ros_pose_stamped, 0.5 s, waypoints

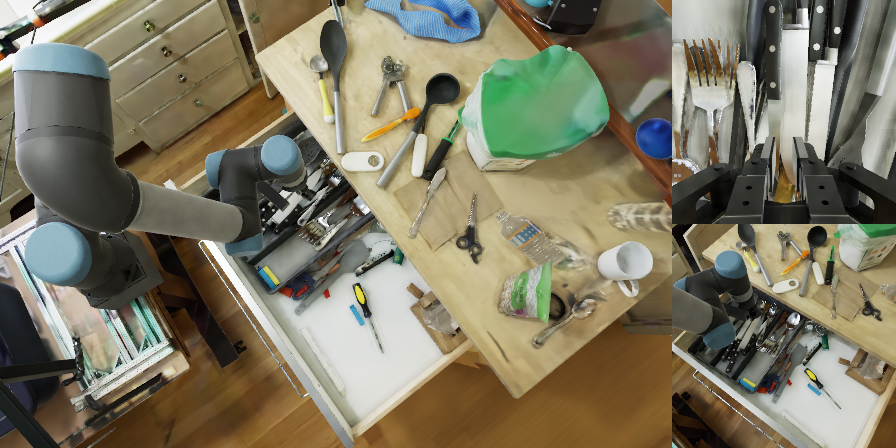R 488 -55 171, 5 2 -100, -30 96 0, 14. Camera 386 -410 1410, 11 18 -98, 85 -53 0
pose: {position: {x: 0.4876, y: -0.0553, z: 0.1713}, orientation: {x: -0.149, y: 0.988, z: 0.005, w: 0.027}}
gripper: {position: 0.0136}

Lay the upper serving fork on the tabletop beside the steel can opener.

pose: {position: {x: 0.5435, y: -0.1285, z: 0.1178}, orientation: {x: -0.138, y: 0.990, z: 0.005, w: 0.024}}
